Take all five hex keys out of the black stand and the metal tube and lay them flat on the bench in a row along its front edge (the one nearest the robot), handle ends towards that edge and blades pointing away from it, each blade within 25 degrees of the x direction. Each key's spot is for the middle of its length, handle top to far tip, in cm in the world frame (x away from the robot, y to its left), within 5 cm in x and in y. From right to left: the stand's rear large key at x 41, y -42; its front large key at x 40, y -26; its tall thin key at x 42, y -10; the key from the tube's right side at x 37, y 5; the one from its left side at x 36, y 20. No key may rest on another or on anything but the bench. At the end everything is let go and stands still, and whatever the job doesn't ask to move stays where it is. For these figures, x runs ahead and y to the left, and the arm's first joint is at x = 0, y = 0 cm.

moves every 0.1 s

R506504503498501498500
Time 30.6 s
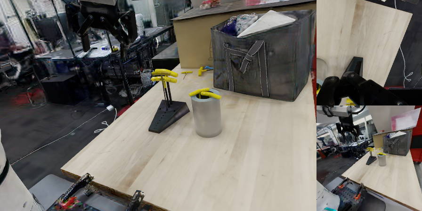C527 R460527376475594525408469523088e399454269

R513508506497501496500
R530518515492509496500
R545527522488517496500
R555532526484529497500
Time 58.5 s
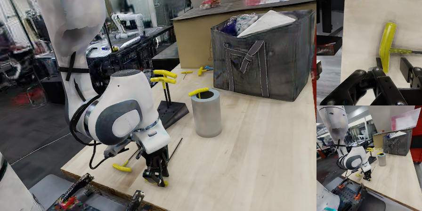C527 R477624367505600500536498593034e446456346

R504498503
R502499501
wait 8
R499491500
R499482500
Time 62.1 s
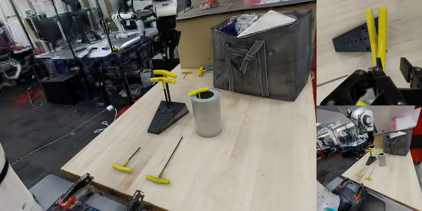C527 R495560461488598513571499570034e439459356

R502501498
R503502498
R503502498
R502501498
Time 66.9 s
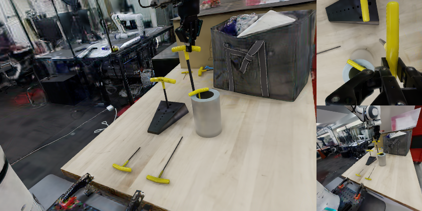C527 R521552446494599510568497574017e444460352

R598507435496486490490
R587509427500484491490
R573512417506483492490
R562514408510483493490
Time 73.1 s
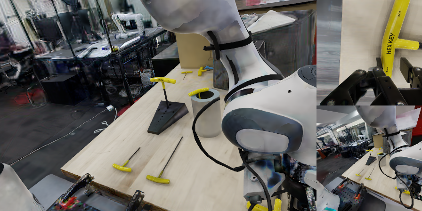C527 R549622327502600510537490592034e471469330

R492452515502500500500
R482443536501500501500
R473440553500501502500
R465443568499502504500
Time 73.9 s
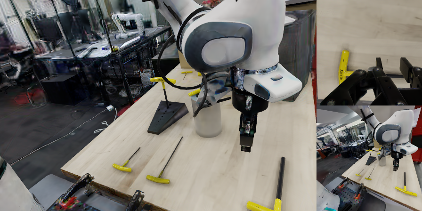C527 R534593362496600508542494591034e448453335

R464464574500507503500
R465466575500507502500
R466467577499507502500
R467468579498507501500
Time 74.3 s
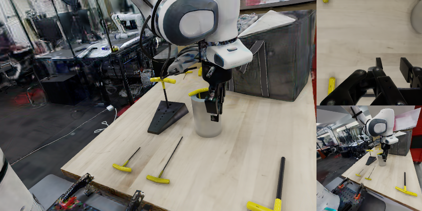C527 R523585382494599508547496588034e440449335

R469468583498507501500
R470469585498507501500
R472470587499507502500
R473472587499506502500
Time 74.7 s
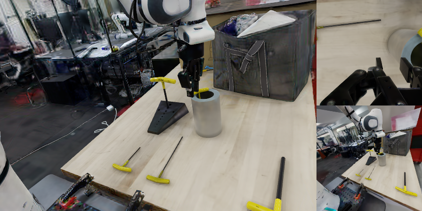C527 R509574409492599507554498584034e434449339

R474474588499506503500
R475480590499505502500
R475485593499504502500
R476493593
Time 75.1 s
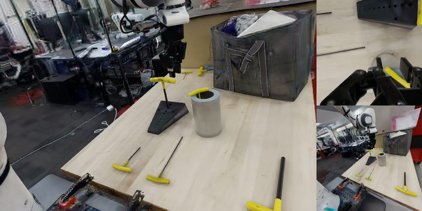C527 R499566430490599508558499581034e432450344

R476500592
R483507576
R489512560
R497513540
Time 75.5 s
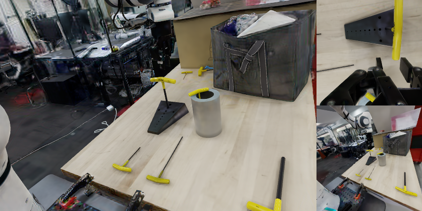C527 R491564451491599506559500581034e432456354

R502510525
R503507517
R502505514
R501504513
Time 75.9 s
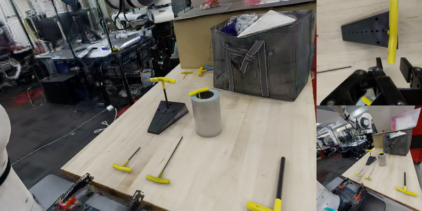C527 R491565454491599506559500581034e432458357

R501504513
R501505511
R500505509
R500504505
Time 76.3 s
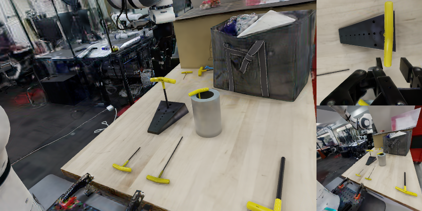C527 R492566456490599507560501580034e433459358

R499501503
R499499500
R499498499
R499498498
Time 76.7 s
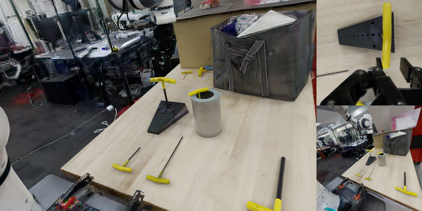C527 R492567457490599507560501580034e434460359

R499498498
R499499498
R499499498
R499499498
R499499498
R499499498
R497509500
R496519503
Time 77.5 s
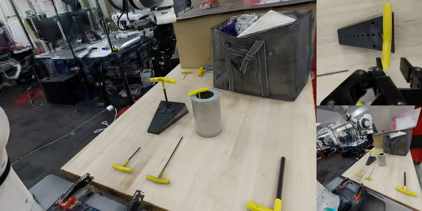C527 R491567457489599507559501581034e434460360

R495536506
R495550509500499499500
R498550510
R501545509
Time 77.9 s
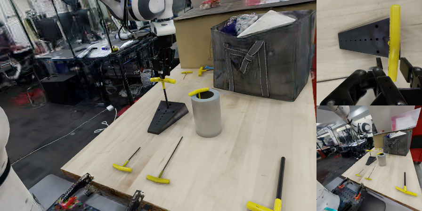C527 R489578458487599505558503581034e435463362

R503530508502500497500
R504517507502500497500
R504508506502500498500
R504504506502500498500
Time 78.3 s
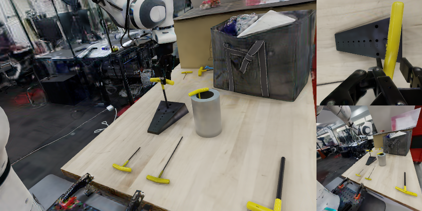C527 R489583458488599505558503581034e435465365

R504504505502500498494
R504503505502500498494
R503504504502500498494
R502504503
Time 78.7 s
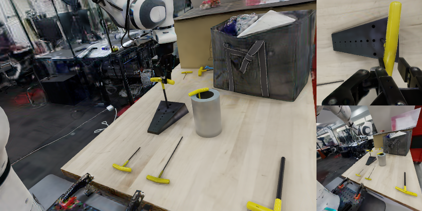C527 R490582460489599507558501581026e435465365

R500504501500500499473
R499503500500500499475
R499501500500500500477
R499500500500500500483
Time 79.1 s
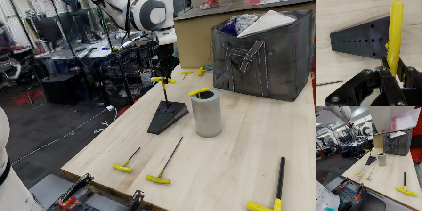C527 R490583460489599507558500581017e435466365

R499500500500500500483
R499500500500500500483
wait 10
R500491499
R500482499
R500467499
R501452499
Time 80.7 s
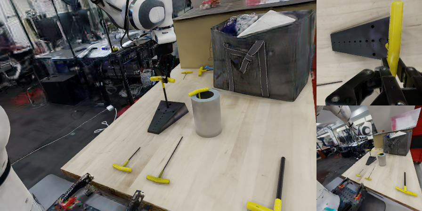C527 R489582460490599508558500581017e435465365

R501437497
R501428496
R510431472498500502490
R518438448498500503490
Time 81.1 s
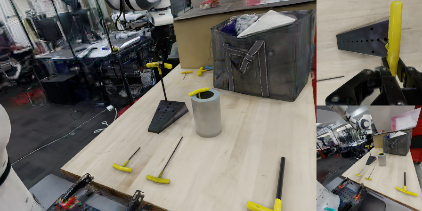C527 R490565460488599510558498582017e433459358

R526454417496498501490
R529467395495495499490
R527482383498492496490
R521492381501490495490
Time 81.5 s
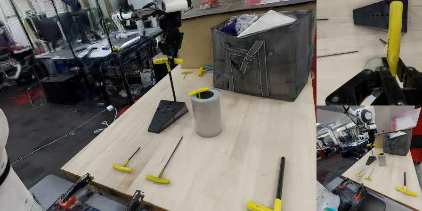C527 R499557439489599508556499583017e432452347

R519498385507489493490
R518501390511489491490
R528505399513489490490
R536508408514490489490
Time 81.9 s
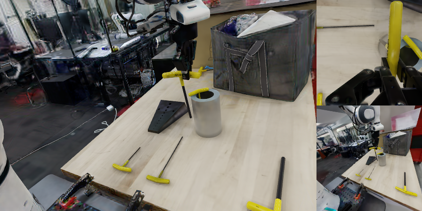C527 R509562404496598517546487588017e429444327

R548515425513492489490
R557521440512493490490
R552528456507495491490
R547533466503497492490
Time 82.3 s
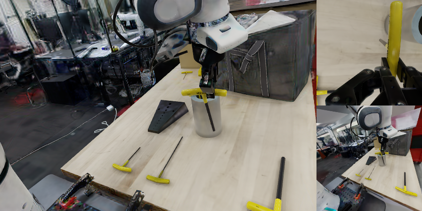C527 R523569384503596529540472587017e430443322

R530535475499498493490
R515534480498498493490
R504528481498498494490
R497520481498498495490
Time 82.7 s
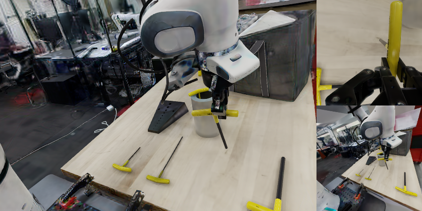C527 R526582376508596527538472588017e435446328

R495513480499498496490
R495508480500498497490
R495506478
R493507475
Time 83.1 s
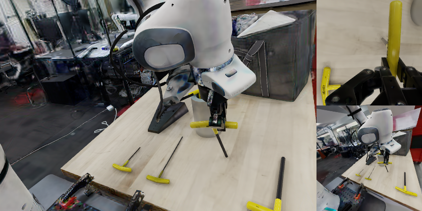C527 R523586370511596527537471588017e435446328

R489513469499498501490
R486517465497498503490
R483525462494498504490
R481532459492498505490
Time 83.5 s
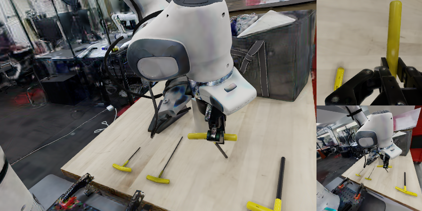C527 R520590361509596525537473589018e435445327

R479543460489498506490
R480552460487498506490
R486559467487498506490
R492562474487498506490
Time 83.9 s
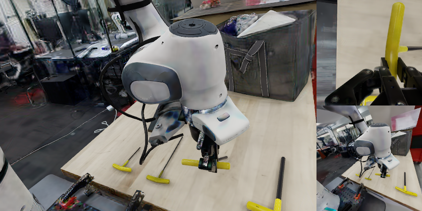C527 R512603350504599515538484591019e439448332

R500557485489498504490
R506552493491498503490
R510544500494498503490
R512538504497498502490
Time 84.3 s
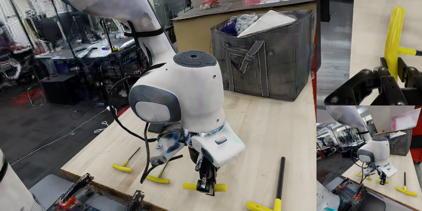C527 R509615346501600507538493592020e446455342

R514531507
R514525508
R511519509
R509514509
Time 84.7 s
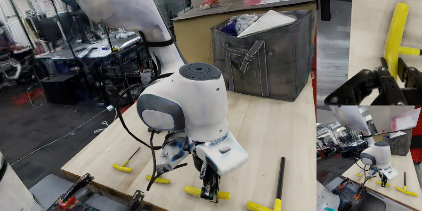C527 R510621345500600505539495592020e452460346

R508510509501498501514
R508507509501498501514
R508506509501498501514
R508504508501499501507
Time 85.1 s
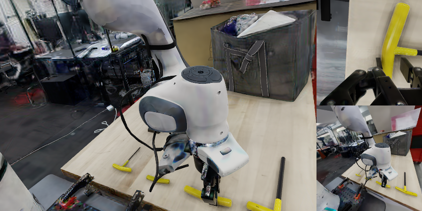C527 R510623346500600505538496593034e453461347

R508501505
R505499503
R502497502
R499497502
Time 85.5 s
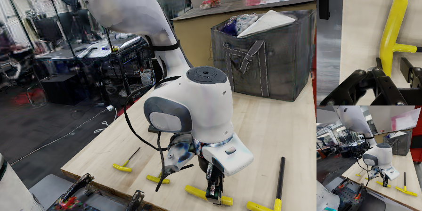C527 R513624347500600505537496593034e455463347

R497497502
R497497501
R497497501
R498497501
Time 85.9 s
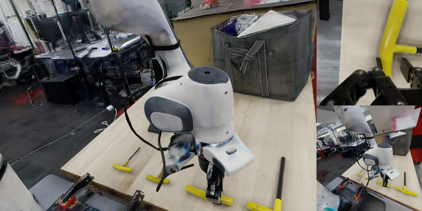C527 R513624347499600505537496593034e455462347

R498497500
R498497500
R498497500
R498497500
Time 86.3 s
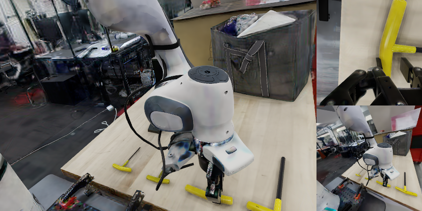C527 R513624348499600506537495593034e454462347

R498498499
R498499498
R498500498
hold
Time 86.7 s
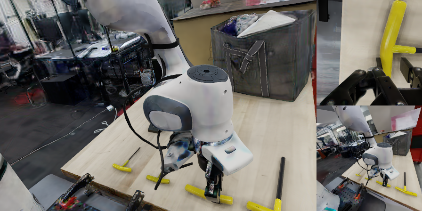C527 R512623348499600506538495592034e454462347

hold
hold
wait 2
R501491500
R501483500
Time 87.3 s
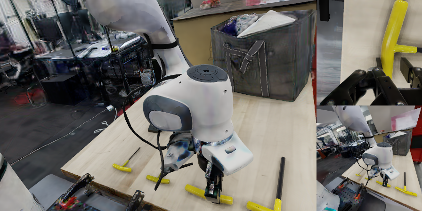C527 R512623347499600505537496593034e453461346

R501464509503499501500
R501448519507499503500
R503435540508495503500
R505429556507492503500
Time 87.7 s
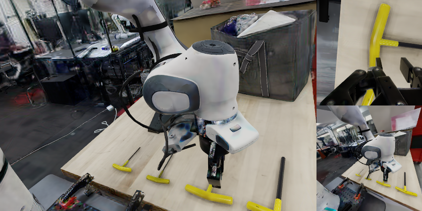C527 R514610353496600508533494594034e446455342

R506430570506486502500
R508435578505482502500
R513442582502477500500
R518447582500475498500
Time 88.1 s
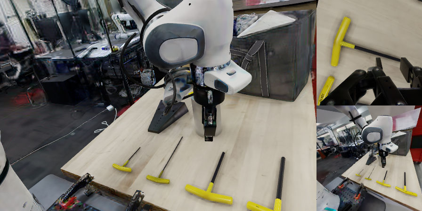C527 R515590375492599512514489598034e437448335

R521452582497474497500
R521455584495474497500
R522460588493476499500
R523465591492478501500
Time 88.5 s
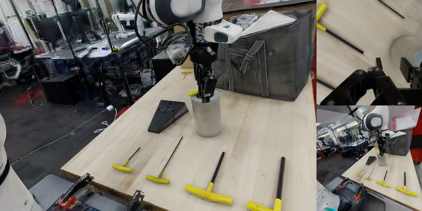C527 R517576395492599509490491599034e435448337

R525477591491484502500
R526487591491488502500
R523502575492493501500
R520513561493496500500
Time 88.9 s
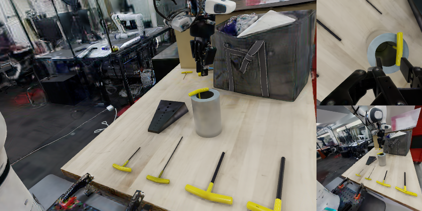C527 R521565420489599501476497597034e439456351

R515518540495498500500
R511517525497499500500
R507513516
R504509513
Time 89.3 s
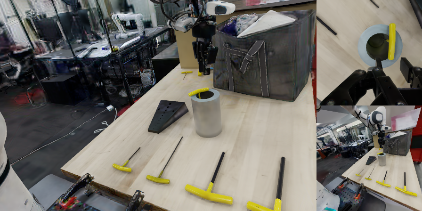C527 R524567426491600497475500597034e441461357

R503507511
R502507511
R502508510
R501508508
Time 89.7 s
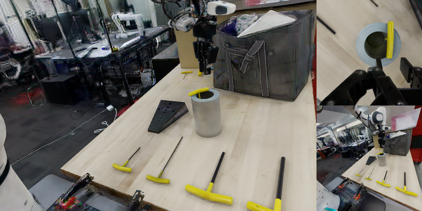C527 R525568427490599497474501597034e442462358

R500506506
R499502504
R498499502
R498497501
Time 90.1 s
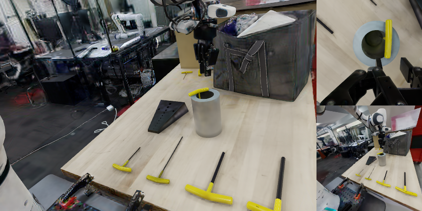C527 R525570429490599496474501597034e443464359

R498497500
R498498499
R498498498
R498498498
R498499498
R498498498
R498499498
R498499498
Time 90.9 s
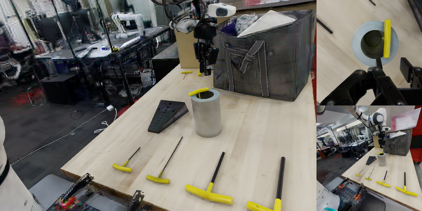C527 R525569429490599497475500597034e443464359

R498499498
R498500498
R498501498
R497509499
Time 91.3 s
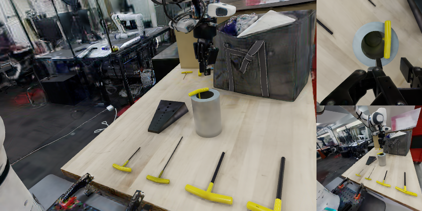C527 R525569428489599497475500597034e443464359

R495517501
R493530503
R493541506
R497543506
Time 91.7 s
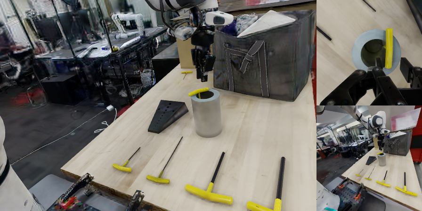C527 R521576428487599497475500597034e443464360

R501541506501499497500
R504533506501499497500
R506524506501499497500
R507517506501499497500
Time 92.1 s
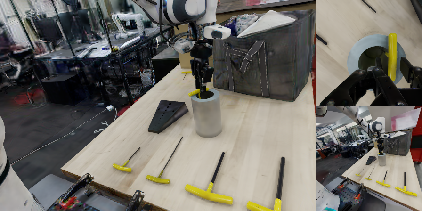C527 R519584428487599496476501597034e443466362

R508512506501498497500
R508510506501498497494
R508509506501498497494
R508509506501498497493
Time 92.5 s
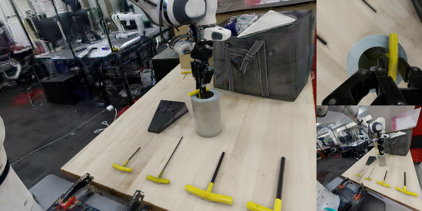C527 R519585428487599496476501597028e443467362

R508509506501499497500
R508508506501499497495
R506507505
R504505504500499498476
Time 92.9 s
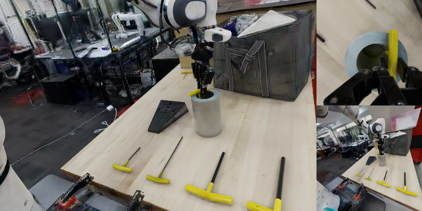C527 R521586429489599497475500597021e443467362

R503503503500499499478
R503503501500499499481
R503503499499500500488
R503503499499500500488
